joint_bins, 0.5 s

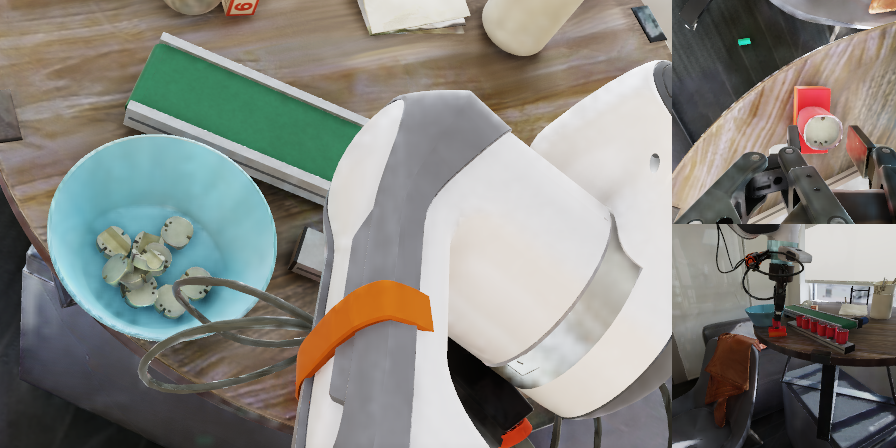R joints -4 6 -29 -106 11 105 15, 497 -263 73, -3 18 -98, 76 64 9, 42. Camera 298 0 711, 40 -34 -85, -14 -94 31

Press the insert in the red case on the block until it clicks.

128 128 128 130 128 126 128 118
